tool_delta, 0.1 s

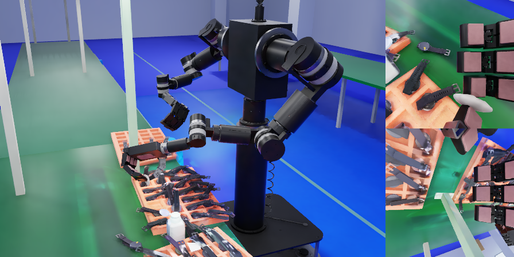R -108 742 2048, 53 75 -39, -41 -18 -89, 45, tips -26 92 160, -31 136 163, -36 158 141, -33 178 115. L -215 791 1505, -17 88 44, 86 -9 51, 8, tips -18 -99 158, -31 -110 131, -40 -124 103, -38 -141 78. Camera 945, 0 34 94, 100 0 0

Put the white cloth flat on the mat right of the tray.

R500500500500500500499t500500500m500501501 L509510506499501501499t500500500i500500500m500500500r500500500
